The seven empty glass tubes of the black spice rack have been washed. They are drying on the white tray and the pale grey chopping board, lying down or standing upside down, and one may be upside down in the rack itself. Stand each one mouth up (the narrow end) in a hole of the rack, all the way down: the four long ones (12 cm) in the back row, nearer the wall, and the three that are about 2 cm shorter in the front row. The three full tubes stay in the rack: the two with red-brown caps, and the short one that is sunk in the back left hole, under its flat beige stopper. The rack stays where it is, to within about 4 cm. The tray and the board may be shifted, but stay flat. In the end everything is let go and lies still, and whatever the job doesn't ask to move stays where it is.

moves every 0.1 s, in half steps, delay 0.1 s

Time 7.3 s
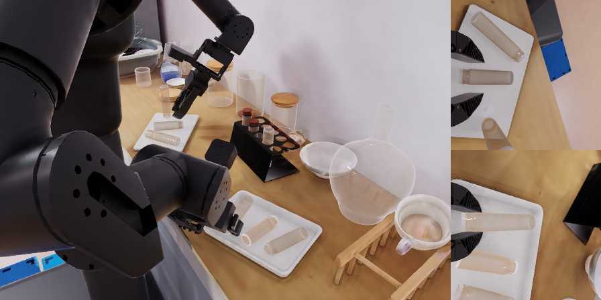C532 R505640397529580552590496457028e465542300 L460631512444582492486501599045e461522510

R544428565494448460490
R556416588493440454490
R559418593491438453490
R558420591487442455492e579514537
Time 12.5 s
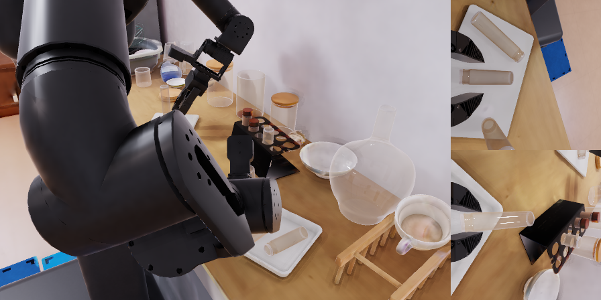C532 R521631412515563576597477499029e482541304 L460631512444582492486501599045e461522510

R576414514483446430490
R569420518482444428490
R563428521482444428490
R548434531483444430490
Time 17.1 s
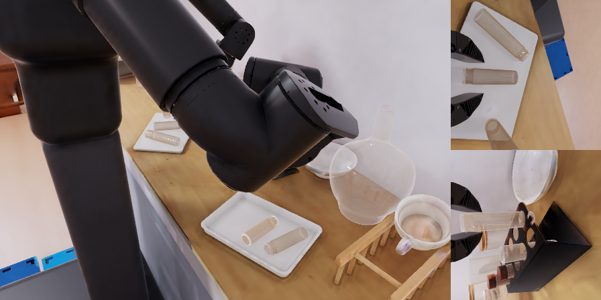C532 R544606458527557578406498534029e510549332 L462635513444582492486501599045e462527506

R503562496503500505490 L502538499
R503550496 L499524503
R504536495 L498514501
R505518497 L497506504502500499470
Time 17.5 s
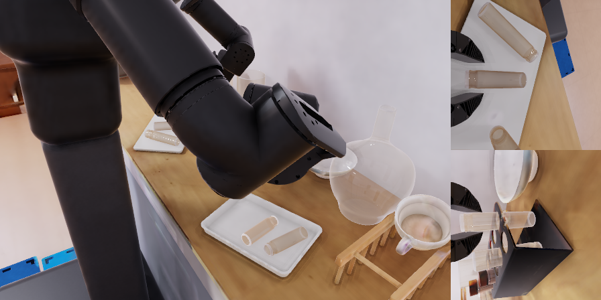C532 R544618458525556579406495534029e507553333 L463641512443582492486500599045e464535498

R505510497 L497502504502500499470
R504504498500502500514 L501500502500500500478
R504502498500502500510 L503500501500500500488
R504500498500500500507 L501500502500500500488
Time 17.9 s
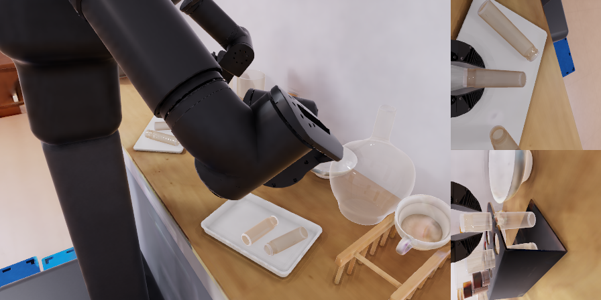C532 R544619458525556579406495534036e507553334 L462642512443582492487500599028e463535498

R504500500 L499500503500500500488
R506478499 L499490503
R504454500 L501482502499502498490
R507446487 L513460495495506491490
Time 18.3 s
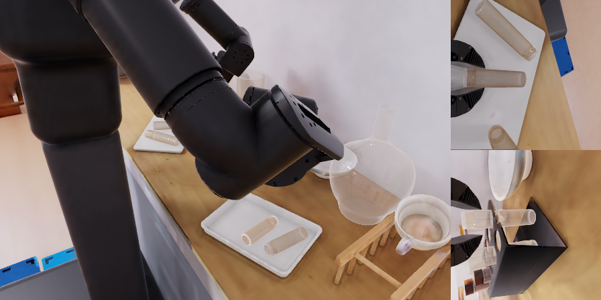C532 R543616458525557579406494534037e507551332 L462640512443582493487500599028e462531502

R502452474 L519440490492508486490
R490452435 L537420480487514475490
R477446406 L547412470481520469490
R472448384 L568400454476528459490
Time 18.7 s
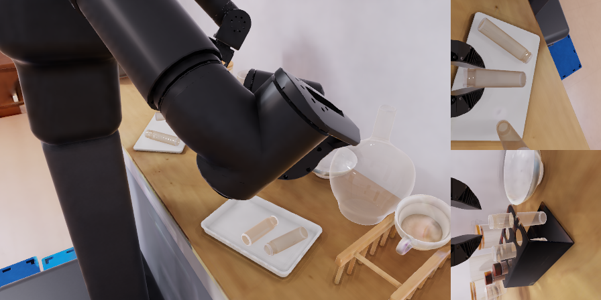C532 R541605446525556579406494534037e507540321 L467626509455589491498509600028e456513517

R467450379 L583398447473532451490
R467458379 L593402436469536446490
R466462386 L596410433468538445490
R474474418 L595418431470538444490
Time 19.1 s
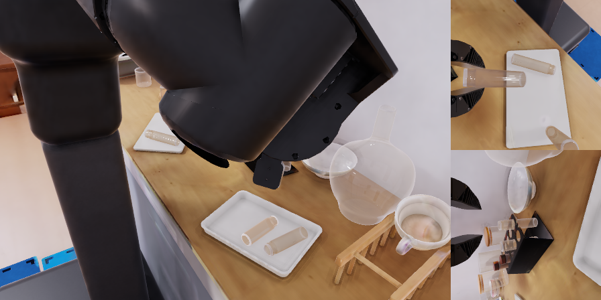C532 R535594422526555579406495534037e503517305 L485607498487597479530524592028e443497528

R481488449 L595426431470538444490
R489494479 L590440431468538445490
R495500491 L589448434468538445490
L585464434469538446490
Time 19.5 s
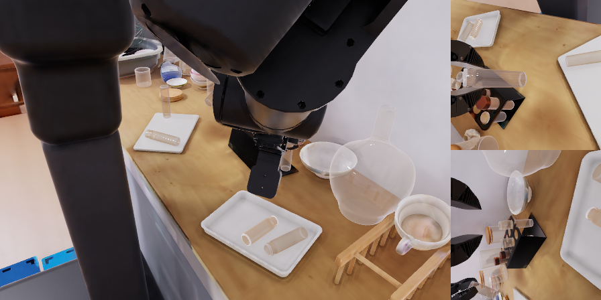C532 R532593416525556579406495534037e502505302 L506594484519588457564522573028e433496533

L580478434469538446490
L573508441471536450490
L568532450472534452490
L540554465480524467490
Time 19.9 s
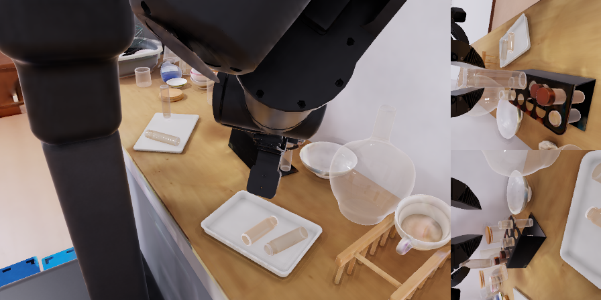C532 R532593416525556579406495534037e502505302 L524592471535564432587503548028e432506534

L516564483489514483490
L505546493494508494490
L499528498
L499510498
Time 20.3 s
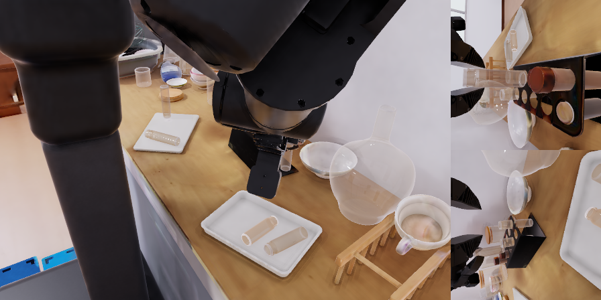C532 R532593416525556579406495534037e502505302 L527601469536558427590499544028e436516532

L496506497
L496504497
L496504497
L496502497
L496502497
L496502497
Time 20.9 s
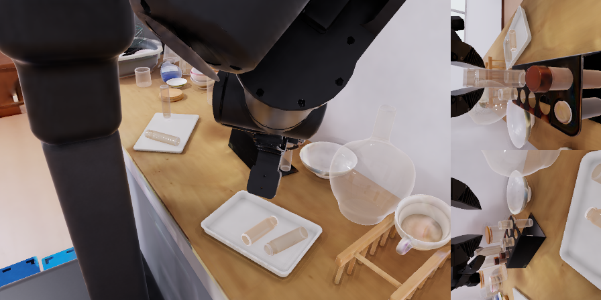C532 R532593416525556579406495534037e502504302 L526601469536558426590499543028e436517531

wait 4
L499504498
L498508496
L498510496
L499510498
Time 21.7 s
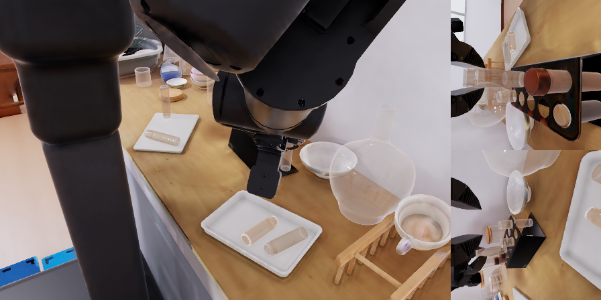C532 R532593416525556579406495534037e502504302 L526602468535558426590500543028e436518531

L500510500
L501510502
L503510501
L503510501
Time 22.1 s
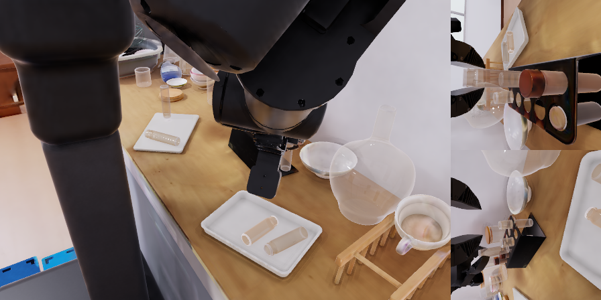C532 R532593416525556579406495534037e502504302 L526604468535558426590500543028e437519531

L501510502
L501510502
L501510502
L501508502
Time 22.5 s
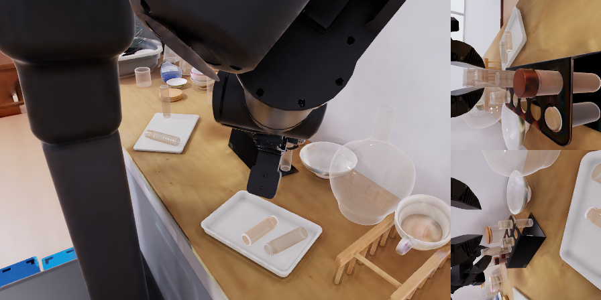C532 R532593416525556579406495534037e502504302 L526606468535558426590499543028e437520530

L500514500
L499520498
L498518501
L498506501
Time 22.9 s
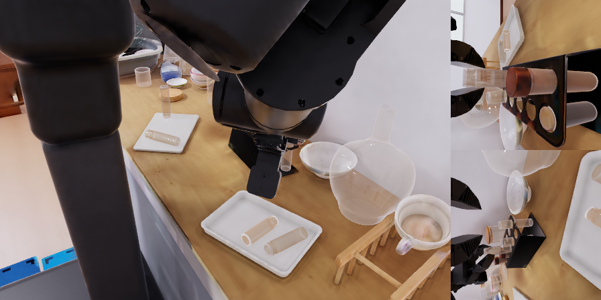C532 R532593416525556579406495534037e502505302 L526609468535558426590499543028e438521529

hold
hold
R501506511503510510500 L498510501
R500512521506520520500 L498520501499500498490
R505514522513536541500 L499540503
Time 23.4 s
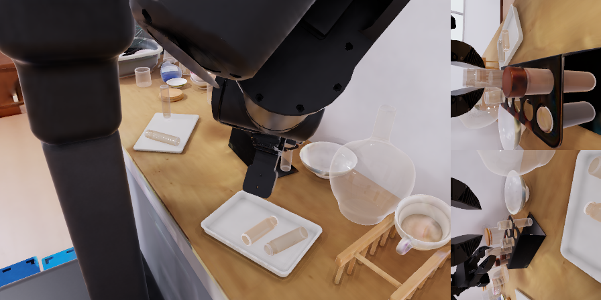C532 R532594417526557578408489539037e502506302 L526610468536557426590499543028e438522529

R513516516517550557500 L499552503498500501490
R519514510520556562500 L499550503
R517514507523558565500 L499542503
R514518504524560566500 L501526502
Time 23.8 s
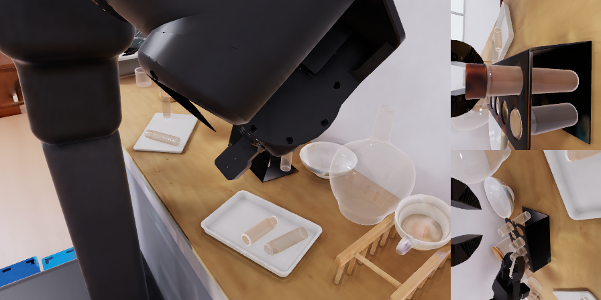C532 R535597420531559575449443565037e502515303 L526620468535557425591499542028e440528526

R506518508525560568500 L501514502
R501516518525560568500 L501504502500500500514
R496512527527560567500 L501502502500500500510
R492508536530560564500 L501500502500500500507
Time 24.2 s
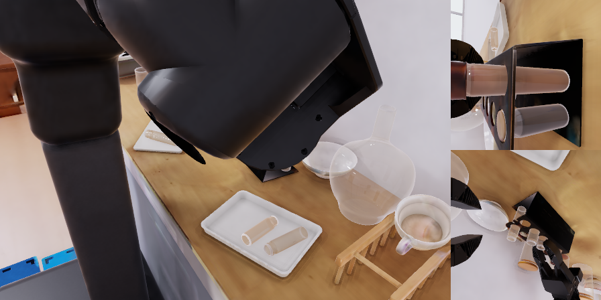C532 R537600421533562571509423563037e501522305 L526621468535557426591499542033e441530524

R489508542531560563500
R481508553532560564500e455610526 L500478500
R480506561533562562500e436630541 L500456500
R476508565536564562500 L493452504491490500500
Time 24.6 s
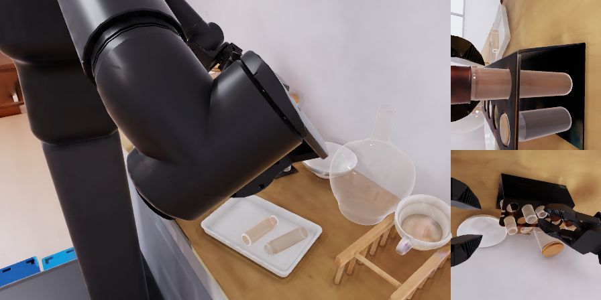C532 R534604431537563569573435520037e492544312 L525618468535557425591500542036e439528526

R475508572535562561500 L480460501483484502500
R476508574532560555500 L441464487470472507500
R477508571530558552500 L414456471458460511500
R479514566528552548500 L397460465449456514500
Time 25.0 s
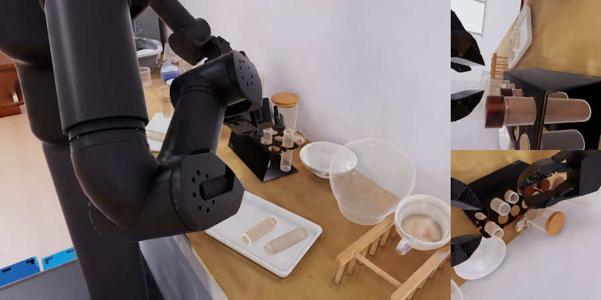C532 R528607446541563566591472470037e474568331 L516609466549542424580514559036e426526532

R485520560526550545500 L403458463446454513500
R493522538519536531500 L421462476444452514500
R497520520510522519500 L440464485444452514500
R503512505505512509500 L461464498447450515500
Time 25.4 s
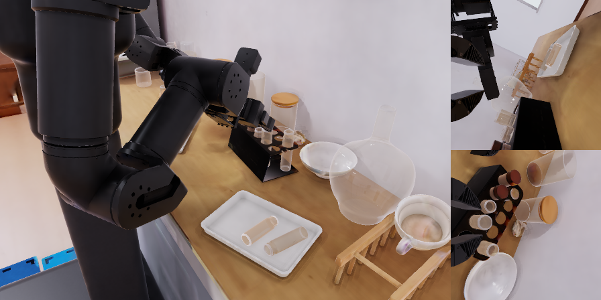C532 R526610454543564564584498446037e458577349 L502600462570520431557543570036e407529535

R500502504 L475464509445450516500
Re520498487 L485456515448454512500
Re526498486 L487454518452458512500
R506498499 L484460513468470508500
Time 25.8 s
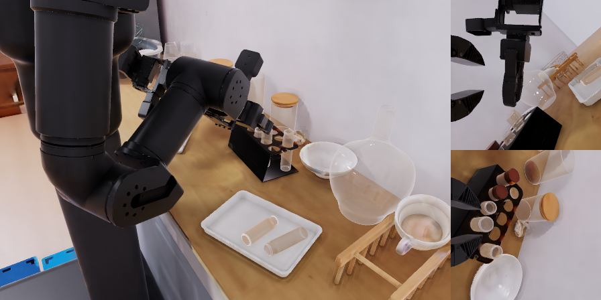C532 R526611455543564563582501443037e457577350 L497590465591505458524576560036e397534533

L479470502481484503500
L485486501490492503500
L494498501
hold
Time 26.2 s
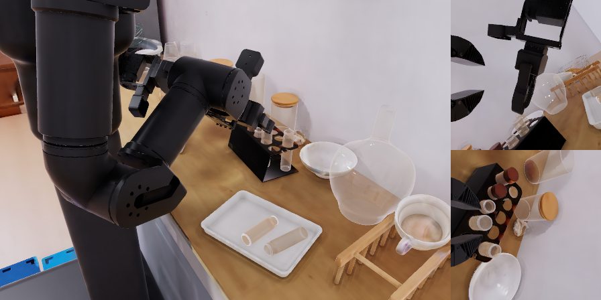C532 R526611455543564564582501443037e458577349 L495586465593503465518582555036e393534533

L500502504
L500502504
hold
hold
